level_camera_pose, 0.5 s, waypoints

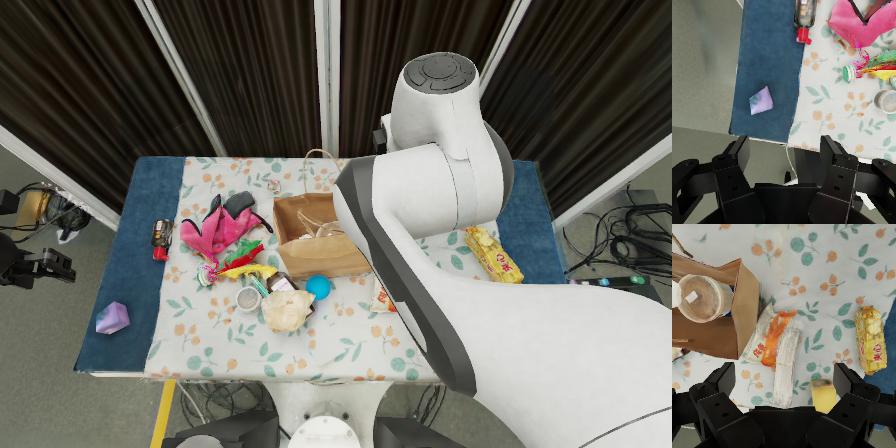R 122 591 282, 8 100 1, 97 -8 24, 85. L -494 579 158, -1 100 0, 99 1 15, 62. Camera 900, -2 92 40, 100 2 0
R530648320508600501597492524085 L376645290499600500599501515062

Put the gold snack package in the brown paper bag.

R573673312503600501592497539085 L376645290499600500599501515061
